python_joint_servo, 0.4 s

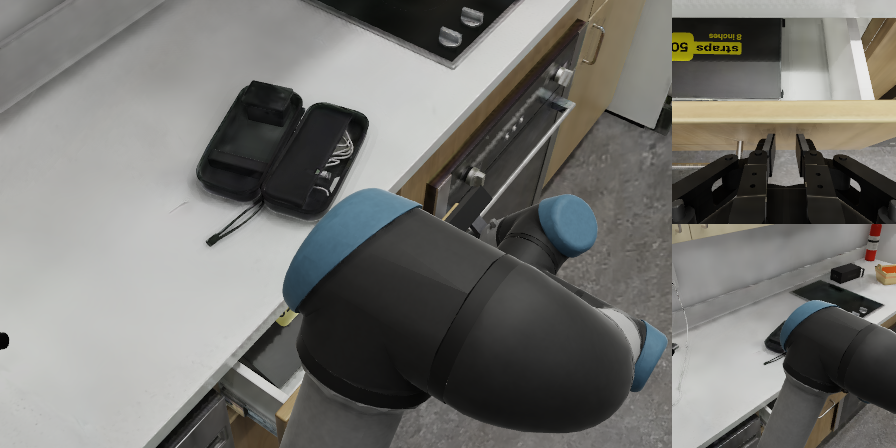R joints -218 -61 110 -140 -55 -89, 618 -127 -56, 36 45 -82, 79 -62 1, 20. Camera -118 38 952, 64 -1 -77, -2 -100 0
arm.servo_j([-3.799, -1.065, 1.918, -2.436, -0.952, -1.559])
arm.gripper.move(0.020)

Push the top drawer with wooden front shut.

arm.servo_j([-3.753, -1.021, 1.905, -2.499, -0.896, -1.500])
